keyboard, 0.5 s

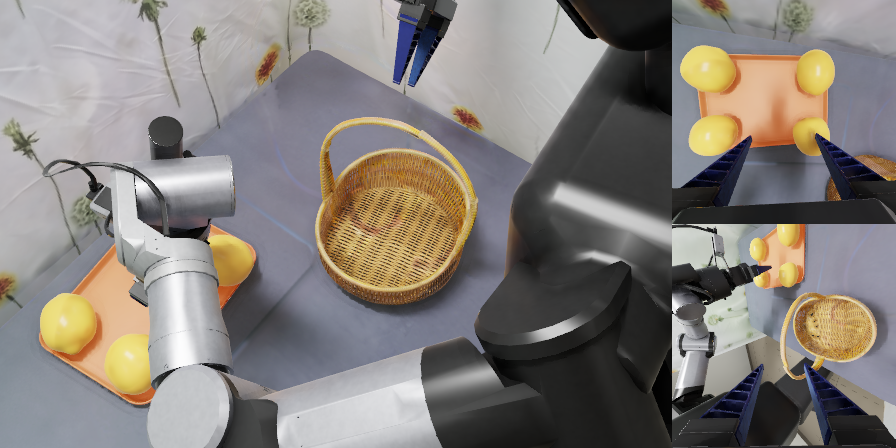R 89 649 637, -33 72 -61, 40 70 60, 60. L -224 852 477, -23 94 25, 50 -10 86, 95. Camera 968, 0 84 54, 100 0 0

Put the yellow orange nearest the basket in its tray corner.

R> x1 L> d37 f5 w19 k4 e4
